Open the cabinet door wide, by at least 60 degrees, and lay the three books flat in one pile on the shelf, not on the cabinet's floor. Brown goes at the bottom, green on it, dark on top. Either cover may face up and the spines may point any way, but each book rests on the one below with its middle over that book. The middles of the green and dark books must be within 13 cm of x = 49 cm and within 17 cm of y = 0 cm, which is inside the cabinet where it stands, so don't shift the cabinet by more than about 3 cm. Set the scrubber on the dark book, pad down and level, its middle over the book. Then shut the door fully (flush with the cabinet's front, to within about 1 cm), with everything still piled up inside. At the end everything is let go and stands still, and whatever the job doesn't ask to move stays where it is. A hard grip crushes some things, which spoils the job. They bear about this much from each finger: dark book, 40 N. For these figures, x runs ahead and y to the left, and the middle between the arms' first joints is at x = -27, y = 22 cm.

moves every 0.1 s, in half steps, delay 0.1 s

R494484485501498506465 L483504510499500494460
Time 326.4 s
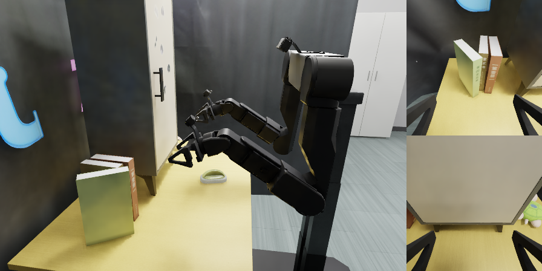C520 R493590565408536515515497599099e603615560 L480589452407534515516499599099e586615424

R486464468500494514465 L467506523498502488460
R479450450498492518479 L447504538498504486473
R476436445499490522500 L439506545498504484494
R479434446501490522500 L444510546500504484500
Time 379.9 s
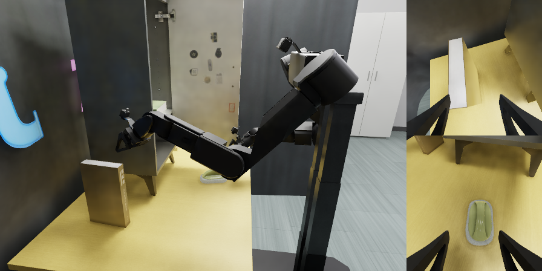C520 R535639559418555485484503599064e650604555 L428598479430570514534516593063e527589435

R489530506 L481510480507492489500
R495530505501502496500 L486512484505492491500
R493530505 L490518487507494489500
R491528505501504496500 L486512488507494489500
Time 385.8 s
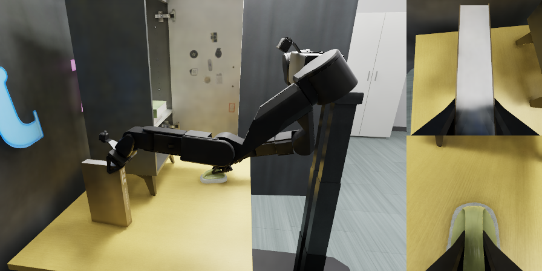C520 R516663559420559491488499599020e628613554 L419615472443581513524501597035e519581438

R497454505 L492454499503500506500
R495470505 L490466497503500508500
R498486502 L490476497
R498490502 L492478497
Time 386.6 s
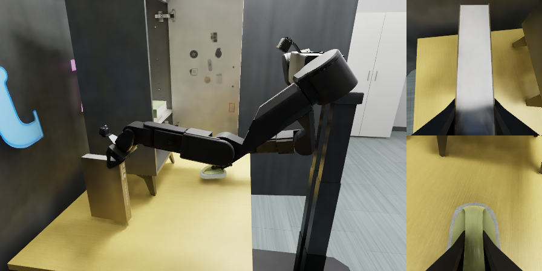C520 R515657559419557491489499599020e629613554 L418611473442580514525501597035e519581438

L496492499
L498496498
hold
hold
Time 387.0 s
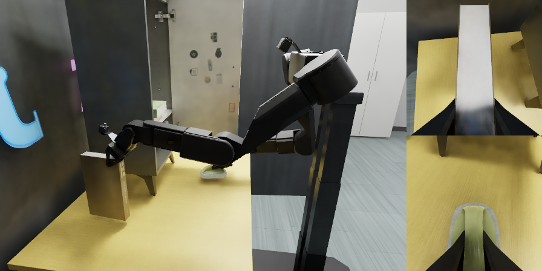C520 R515657559419558491489499599020e629613554 L418609473441579515525501597035e519581438

hold
L521492507492500503500
L543482516487502508500
L561476530486506516500
L575492532484506512500
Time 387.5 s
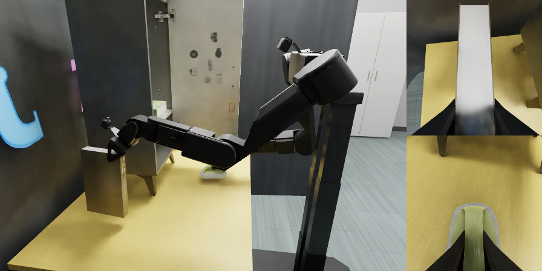C520 R515657559419557491489499599020e629613554 L421603473437577510523507597035e522584438

L576488538484506512500
L549488534491506509500
L549484536493508511500
L562488528487506510500
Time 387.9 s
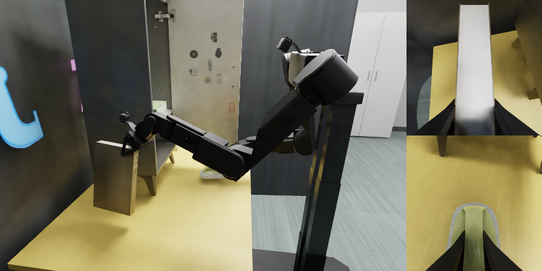C520 R515657559419557491489499599020e629613554 L432599477432573504524518595035e529592437

L579488534485508512500
L554500527491508507500
L552496525493508509500e524520487
L563490522487508510500e528520484
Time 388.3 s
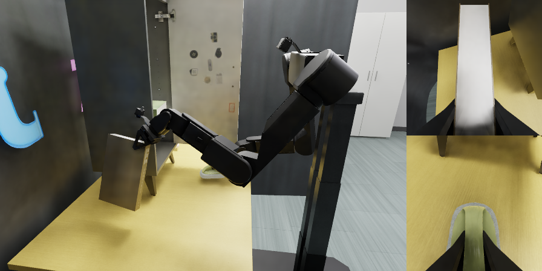C520 R515657559419557491489499599020e629613554 L442596482427568501526526593035e534596437

L578486528484512514500
L554502511491506507500
L554500511491506507500
L564494509487508512500
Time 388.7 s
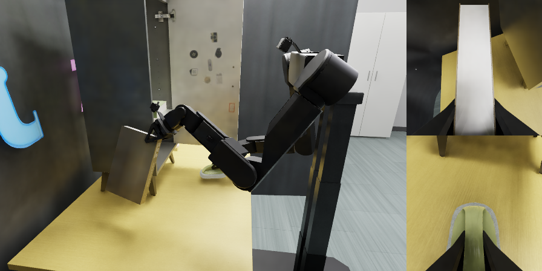C520 R515657559419557491489499599020e629613554 L453590486421561500527536589035e539600435

L579492520486512514500
L556504513491508507500
L554500513493510507500
L566496509489512512500
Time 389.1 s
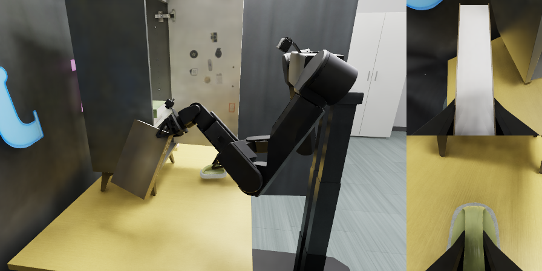C520 R515657559419557491489499599020e629613554 L462587488417555500528542586035e543603433

L583496515488514514500e555532490
L558506510491510505500e549528503
L556502513497510505500
L566490513493512511500
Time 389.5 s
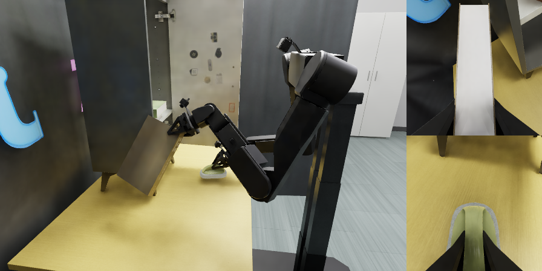C520 R515657559419557491489499599020e629613554 L473585489412548502531552580035e550606431

L583486517492518513500
L560502512493514505500e546522496
L555500501493510507500e550522495
L564494499495512509500
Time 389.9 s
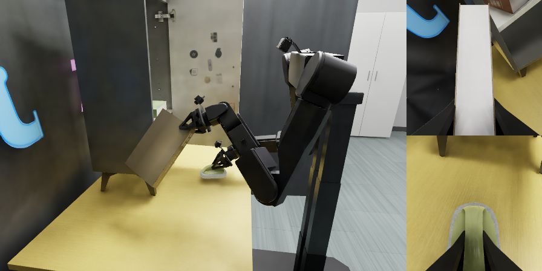C520 R515657559419557491489499599020e629613554 L484581492409541508533559574035e555608429

L582486511493518511500
L557494506493512507500e541514492
L555498503493512507500e545514492
L565494501493514509500
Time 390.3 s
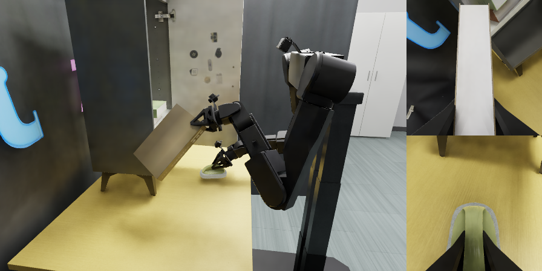C520 R515657559419557491489499599020e629613554 L495578493407535515535565568035e561610427

L582484509493520509500
L582480511489524512500
L578476512489526512500e530506482
L564480509493520509500e529508492
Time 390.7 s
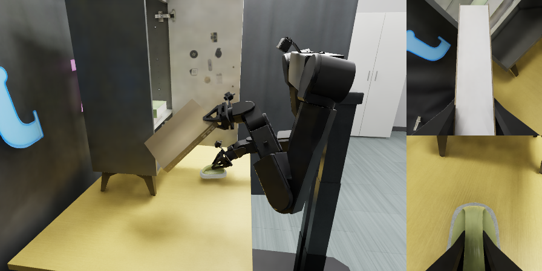C520 R515657559419557491489499599020e629613554 L507573495408528526538572558035e564611424

L555474519495522509500
L552466537490530514500
L538452557490534517500
L519444562491532519500e435482543
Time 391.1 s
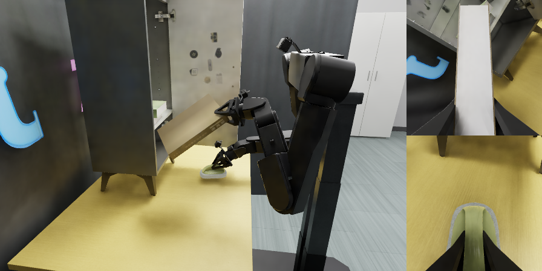C520 R515657559419557491489499599020e629613554 L518567501412524541542579545035e563611425

L506442572489530520500e427478560
L503438582494528517500
L488438588491526519500
L483452595482526517500
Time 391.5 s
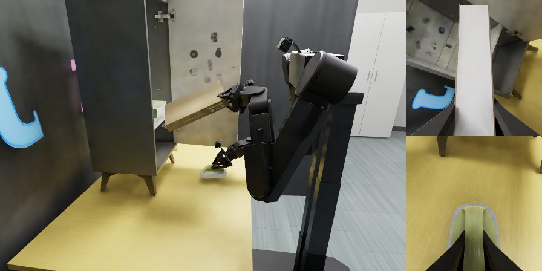C520 R515657559419557491489499599020e629613554 L520553517422514561538588528035e545603436

L473464586482520515500
L466470577484516512500
L465486569483512508500
L445496556485506510500
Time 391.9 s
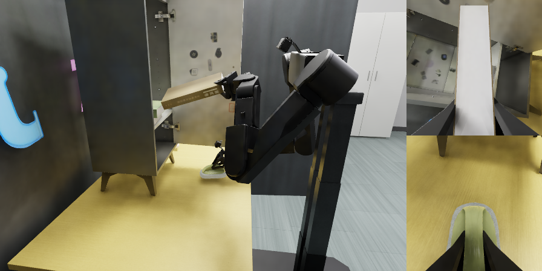C520 R515657559419557491489499599020e629613554 L517545530430513570531594514035e531593444

L433510545485506510500
L422522535483500508500e455452478
L414534522485496506500e463458467
L411540514485494508500
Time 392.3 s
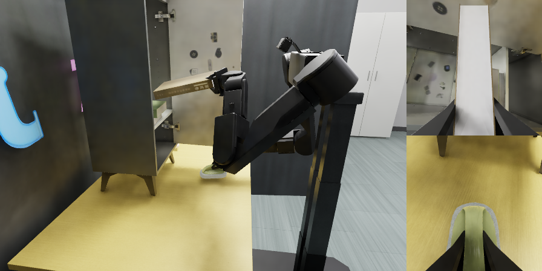C520 R515657559419557491489499599020e629613554 L507543539434511574523597506035e522584444

L413546510487494508500
L441536508490496503500
L440538504492494503500
L432538507495496507500
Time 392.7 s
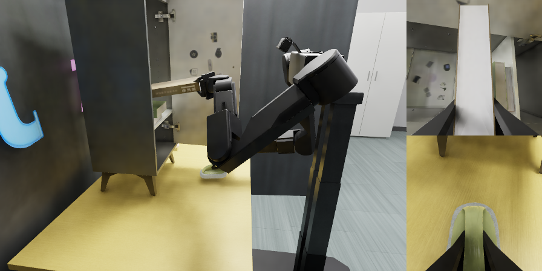C520 R515657559419557491489499599020e629613554 L495547542433510573517599502035e518579439

L416548503491494507500
L435542497490492503500
L437542498493492505500
L434540505497496508500
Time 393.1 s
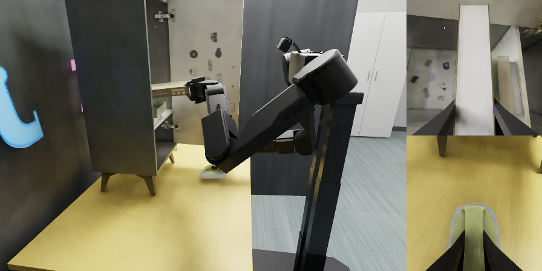C520 R515657559419557491489499599020e629613554 L484551543432507573511599501035e517577436

L418552503493494507500
L434548493490492503500
L436544492492492503500
L439536498497496508500
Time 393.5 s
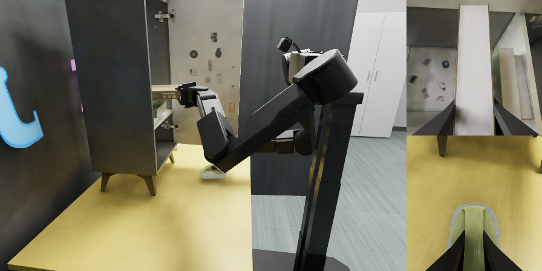C520 R515657559419557491489499599020e629613554 L473555544431503573505600501035e516576435

L435542499495494507500
L441546496494492503500
L457534496494494501500
L466530499496496501500
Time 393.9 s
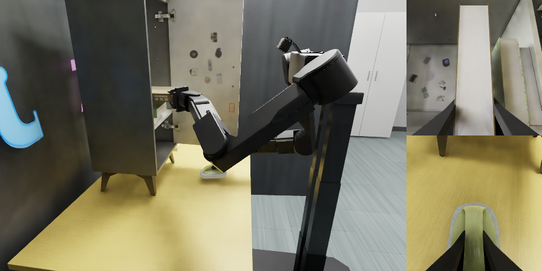C520 R515657559419557491489499599020e629613554 L464560544430500572501600501035e515575435

L474526500
L473532498496496499500
L478530499
L480526501
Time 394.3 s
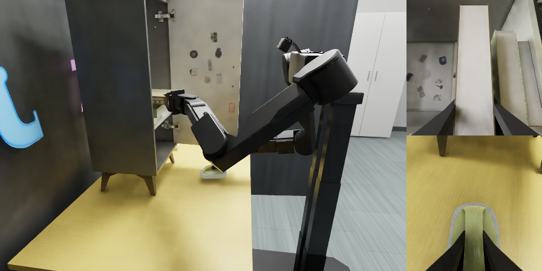C520 R515657559419557491489499599020e629613554 L460563543430500572500600500035e515575435

L482526502
L484526504
L489524506
L493518507
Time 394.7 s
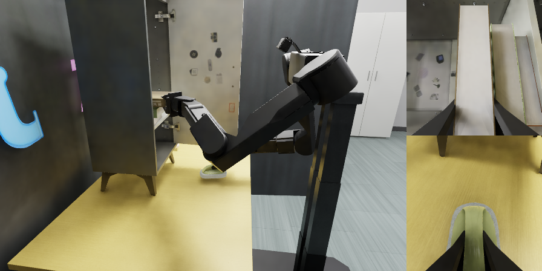C520 R515657559419557491489499599020e629613554 L458565543430500571500600500035e515575435

L497514506
L499512506
L499512506
L499512506
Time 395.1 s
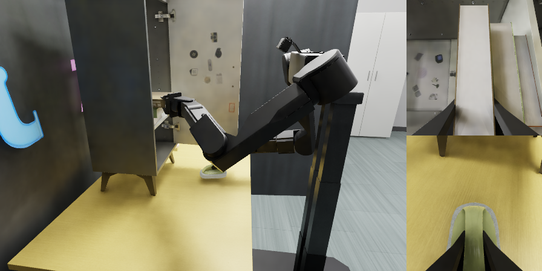C520 R515657559419557491489499599020e629613554 L457565543430500571500600500035e515575436

L499510504
L498506500
L498506500
L500504500
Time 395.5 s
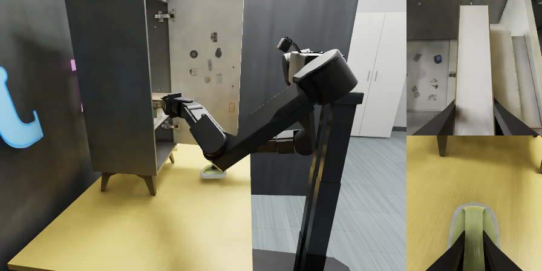C520 R515657559419557491489499599020e629613554 L457566544429501571500600499035e515575436

hold
hold
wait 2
L502502500500500500515
L502502500500500500515
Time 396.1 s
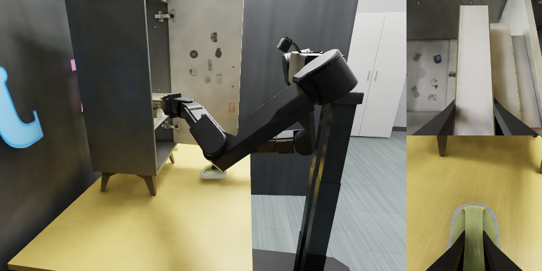C520 R515657559419557491489499599020e629613554 L457566544429501571500600499037e515575436

L502502500500500500510
hold
hold
hold
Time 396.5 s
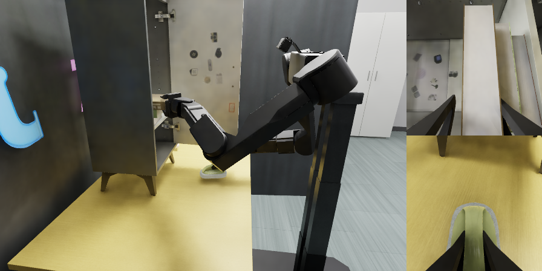C520 R515657559419557491489499599020e629613554 L457566544429501571500600499049e515575436

L520504497
L540506495
L568506499
L583504503
L556502498
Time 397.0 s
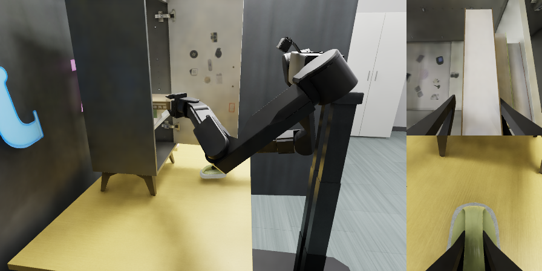C520 R515657559419557491489499599020e629613554 L465566545428500570500600500049e517577436

L544512514
L540522529
L530534542
L517534552499506496500
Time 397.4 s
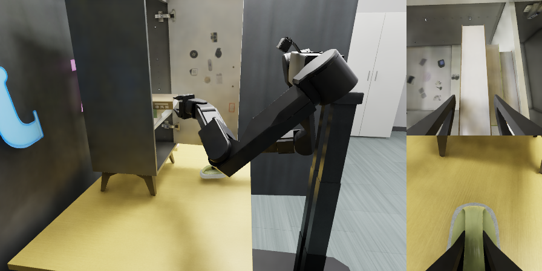C520 R515657559419557491489499599020e629613554 L472568548429499570498600499049e519580438

L475530528
L448528503495496497500
L437518496496494499500
L431506497496494501500
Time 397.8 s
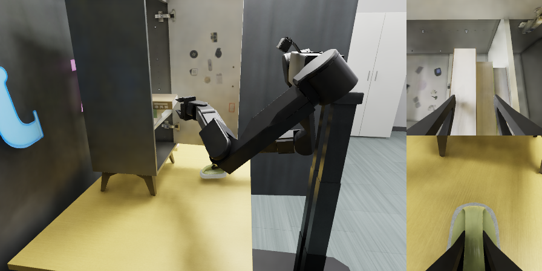C520 R515657559419557491489499599020e629613554 L471572554431500573500600500049e519580444

L429500498
L430500493
L432500493500494498500
L434500493500494498500
